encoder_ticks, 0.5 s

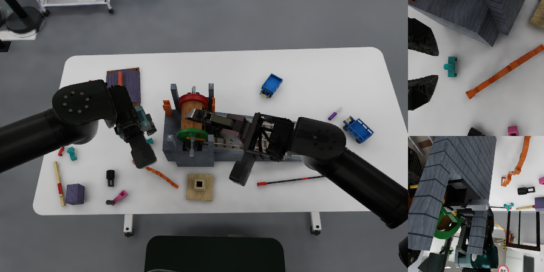R joints -42 -40 59 -94 50 -23 10, 485 62 165, 37 86 -34, 0 37 93, 64. L joints -83 51 -100 -101 -27 -8 -70, 472 215 90, 17 8 -98, -42 91 0, 31. Camera 146 -4 860, 39 4 -92, 2 -100 -4
1575,1594,2723,976,2622,1782,2163,64,1107,2626,913,900,1745,1952,1252,31

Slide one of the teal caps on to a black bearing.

1576,1595,2725,976,2623,1782,2163,23,1107,2626,913,900,1745,1952,1252,32
